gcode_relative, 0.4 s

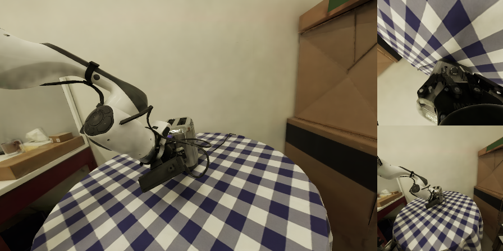R 668 -87 56, 68 -10 -73, -29 87 -40, 43. Camera 247 -313 336, 90 34 -27, 32 -94 -14

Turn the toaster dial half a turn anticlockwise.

G91 G1 X0.3 Y0.6 Z-0.1 A0.0 B0.0 C0.0 S41.6
